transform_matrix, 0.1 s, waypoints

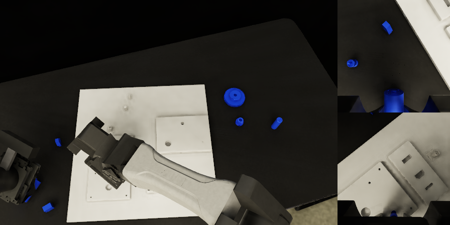R 364 58 28, 32 22 -92, 59 -81 1, 37. L 396 304 24, 27 -28 -92, -70 -71 0, 30. Camera 146 -5 777, 42 -12 -90, -29 -96 0
right matrix: 0.741 0.589 0.322 0.364 0.545 -0.808 0.224 0.058 0.392 0.010 -0.920 0.028; gripper: 0.037
left matrix: 0.658 -0.701 0.274 0.396 -0.645 -0.713 -0.275 0.304 0.388 0.005 -0.921 0.024; gripper: 0.030

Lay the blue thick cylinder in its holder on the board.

right matrix: 0.741 0.587 0.326 0.365 0.532 -0.809 0.249 0.060 0.410 -0.011 -0.912 0.044; gripper: 0.036
left matrix: 0.657 -0.701 0.279 0.395 -0.647 -0.713 -0.270 0.304 0.388 -0.003 -0.922 0.024; gripper: 0.018
